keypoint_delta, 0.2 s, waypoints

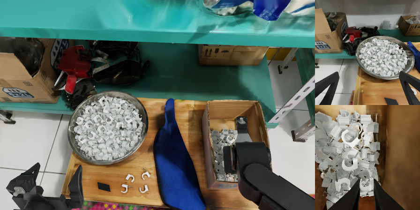R 214 655 158, 20 97 16, 98 -19 -5, 21. L -251 545 117, 5 38 93, 100 1 -6, 99. Camera 711, -3 89 46, 100 3 0

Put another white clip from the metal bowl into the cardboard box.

R498505503514496502483503503 L500500500
